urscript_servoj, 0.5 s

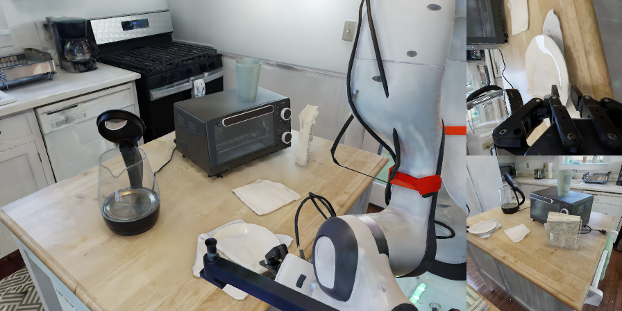R joints 19 12 48 -159 -82 111 77, 284 205 40, 77 -38 -51, -46 23 -86, 25. Camera 35 673 611, 51 -71 -48, -81 -59 0
servoj([0.3295, 0.2115, 0.8385, -2.7762, -1.4320, 1.9348, 1.3456])
rq_move(183)

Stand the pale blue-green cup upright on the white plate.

servoj([0.4330, -0.4339, 0.7375, -2.9274, -0.8764, 2.3726, 0.7217])
rq_move(140)
